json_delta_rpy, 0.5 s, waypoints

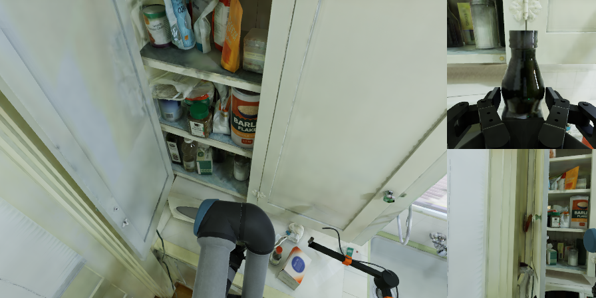R 455 -214 338, 64 -76 -13, -77 -64 0, 59. Camera 119 20 1332, 61 -27 -75, -41 -91 0

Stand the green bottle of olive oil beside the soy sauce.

{"arm": {"position": {"x": -1.3, "y": -74.6, "z": -119.4}, "rotation": {"roll": -0.1, "pitch": -0.1, "yaw": -13.4}, "grip": 0.22}}
